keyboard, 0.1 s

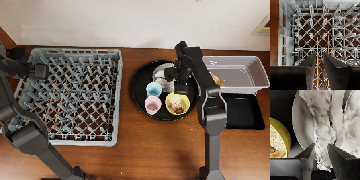R 220 763 413, 0 100 -1, 10 1 99, 20. L -438 606 376, 0 92 38, 100 1 -3, 13. Camera 805, -1 90 44, 100 1 0

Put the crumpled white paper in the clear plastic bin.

R> r21 w1 i2 x12
